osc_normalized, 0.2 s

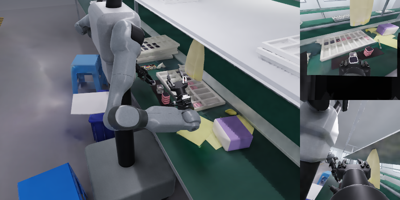R 255 -159 302, 15 93 32, 94 -23 24, 60. L 239 115 87, 63 -31 -72, -44 -90 0, 52. Camera -251 -1084 878, 30 75 -59, 93 -37 0

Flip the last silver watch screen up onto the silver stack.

[0.000, 0.000, 0.000, 0.000, 0.000, 0.000, -0.38, 0.186, -0.088, -0.036, -0.002, -0.005, 0.005, 0.44]
